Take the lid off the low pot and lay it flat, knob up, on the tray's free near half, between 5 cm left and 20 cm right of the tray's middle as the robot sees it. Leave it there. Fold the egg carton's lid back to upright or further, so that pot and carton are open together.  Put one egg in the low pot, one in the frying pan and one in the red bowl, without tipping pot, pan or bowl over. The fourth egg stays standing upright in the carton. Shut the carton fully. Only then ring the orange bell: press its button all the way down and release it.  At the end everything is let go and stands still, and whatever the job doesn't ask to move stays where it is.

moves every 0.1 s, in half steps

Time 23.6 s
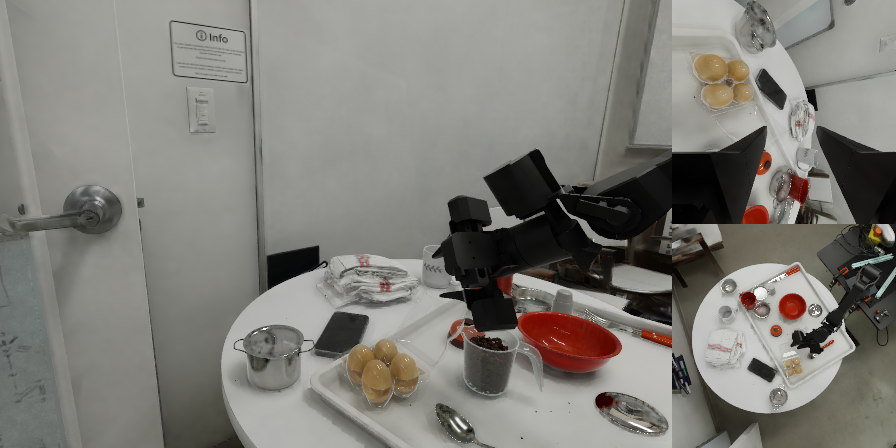C515 R540557394449553567490419557057

hold
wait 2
R496502499498498500500
R487510503492496498500
R475520502484496496500
R467532500475494494500
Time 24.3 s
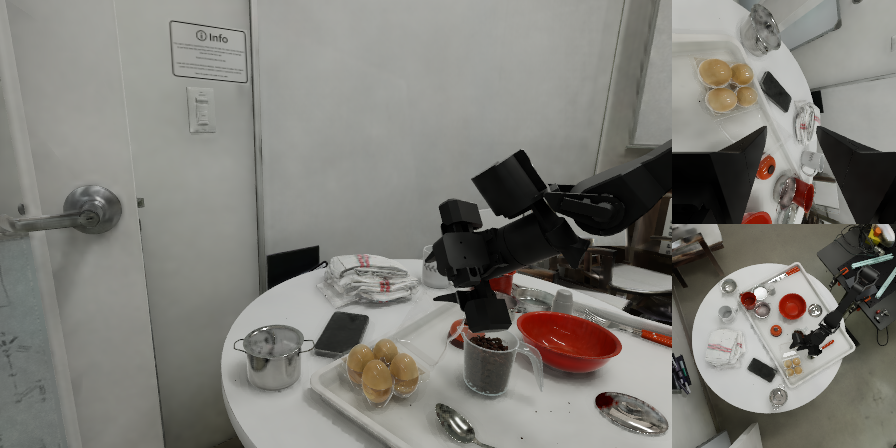C515 R536560394448559562488423563057

R463536499466492494500
R460542496461492493500
R463546493457494492500
R469546491453496491500
R475542484450498492500
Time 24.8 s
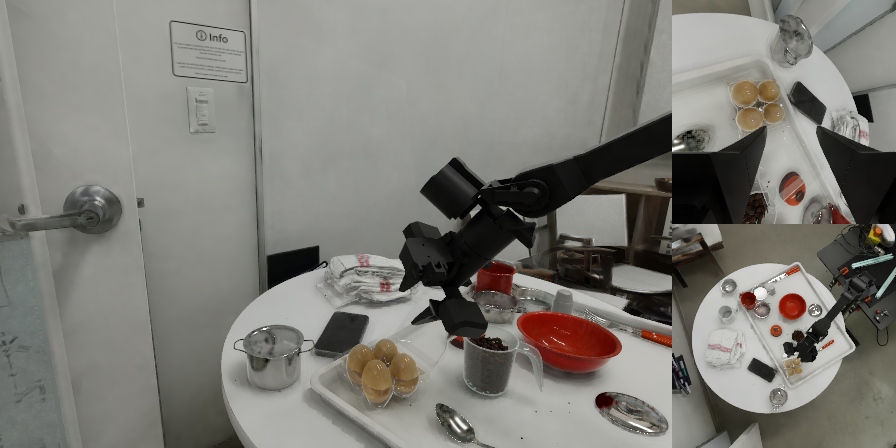C515 R528571393451580534481452586057

R482538481450500492500
R489536477450502492500
R496528474452502493500
R500522475459504492500
R503514480467504492500
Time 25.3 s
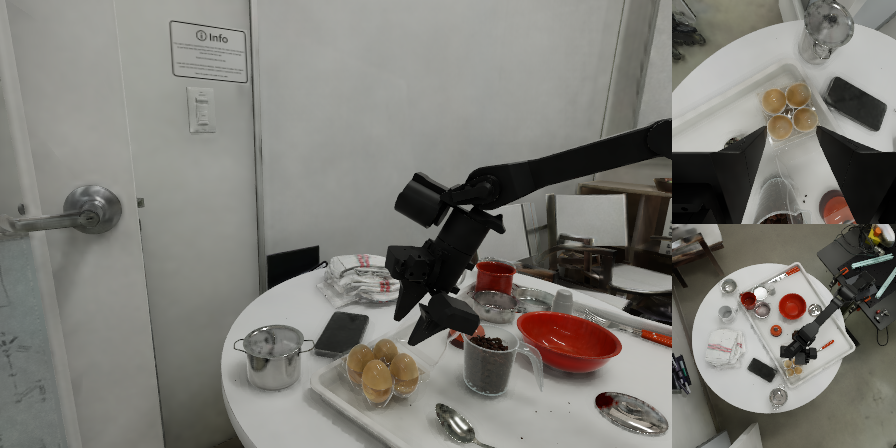C515 R526578387457590501482490598057

R504508484475504494500
R502506490484502498500
R501504496494502499500
hold
hold
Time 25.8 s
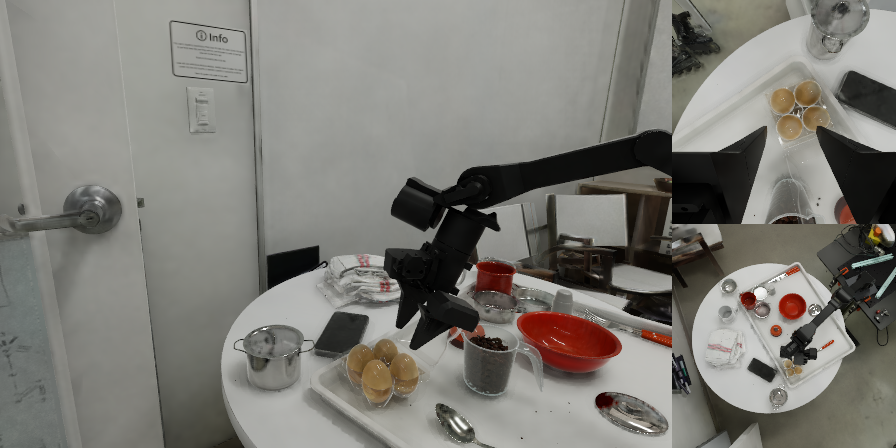C515 R527579386459591494484500599057

hold
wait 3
R500510502500500500495
R498518501500500500495
R498526501500500500491
R498526501500500500495
